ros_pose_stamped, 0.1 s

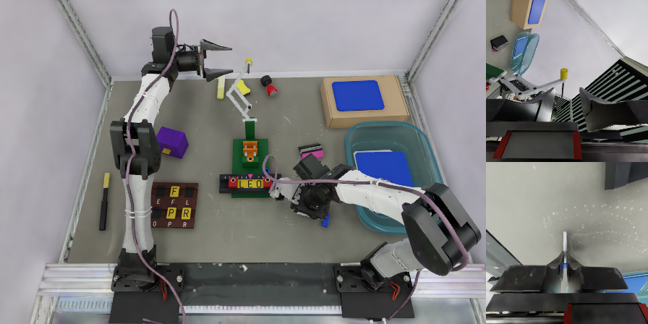R 179 -161 25, 6 23 -97, 96 -27 -1, 7. L 548 82 285, 16 -98 -9, 57 2 82, 55. Camera -167 8 959, 49 4 -87, 1 -100 -4
right_pose: {position: {x: 0.1787, y: -0.1612, z: 0.0249}, orientation: {x: -0.792, y: -0.599, z: -0.094, w: 0.077}}
right_gripper: {position: 0.0065}
left_pose: {position: {x: 0.5478, y: 0.0819, z: 0.2851}, orientation: {x: 0.684, y: 0.278, z: -0.147, w: 0.658}}
left_gripper: {position: 0.0553}

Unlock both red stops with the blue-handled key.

right_pose: {position: {x: 0.1749, y: -0.1466, z: 0.0539}, orientation: {x: -0.720, y: -0.690, z: -0.078, w: 0.017}}
right_gripper: {position: 0.0000}
left_pose: {position: {x: 0.5072, y: 0.0989, z: 0.3209}, orientation: {x: 0.710, y: 0.341, z: -0.055, w: 0.613}}
left_gripper: {position: 0.0627}
